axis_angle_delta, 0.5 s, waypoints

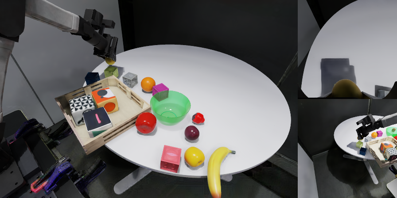R 531 221 113, 69 27 -67, 36 -93 -1, 53. Camera 126 -430 484, 55 52 -65, 68 -73 0

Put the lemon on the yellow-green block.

position: -0.3 0.6 -2.1; rotation: -0.41 0.52 0.75 2.7; gripper: 4.6
